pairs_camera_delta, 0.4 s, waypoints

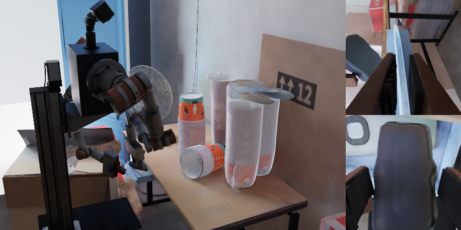R -196 269 2059, 12 86 49, 50 37 -78, 59. L -282 321 2112, 78 35 -52, -13 90 41, 9. Camera 992, 0 -94 -34

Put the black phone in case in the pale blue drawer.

R: position x=+12 y=+18 z=+10 rotation rx=+0.3 ry=+0.1 rz=-0.6 grip=-4 | L: position x=+0 y=+0 z=+0 rotation rx=+0.1 ry=+0.1 rz=+0.3 grip=-5
